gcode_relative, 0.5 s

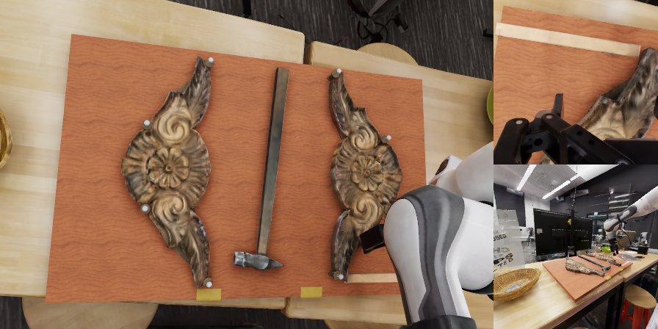R 373 -223 111, -35 -4 -94, -7 100 -2, 89. Camera 449 193 732, 12 -24 -96, -5 -97 24

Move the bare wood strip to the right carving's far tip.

G91 G1 X-22.9 Y-20.1 Z-0.9 A-0.3 B1.2 C20.7 S89.2
